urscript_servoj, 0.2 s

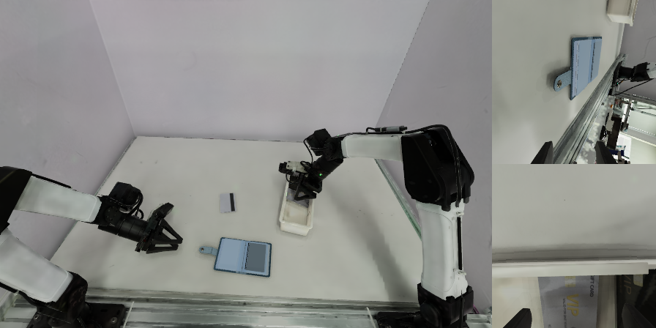R joints 24 122 89 -41 -19 -49, 405 -164 52, 12 40 -91, 97 -26 1, 70. L joints -12 85 25 -13 61 -20, 179 211 65, -6 -88 -47, -3 -47 88, 34. Camera -183 19 664, 76 0 -65, 2 -100 2
servoj([0.4143, 2.1287, 1.5575, -0.7165, -0.3245, -0.8555]) # right
rq_move(66) # right
servoj([-0.2099, 1.4756, 0.4303, -0.2205, 1.0596, -0.3578]) # left
rq_move(164) # left

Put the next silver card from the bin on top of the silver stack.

servoj([0.4245, 2.1802, 1.5478, -0.6726, -0.3263, -0.8530]) # right
rq_move(65) # right
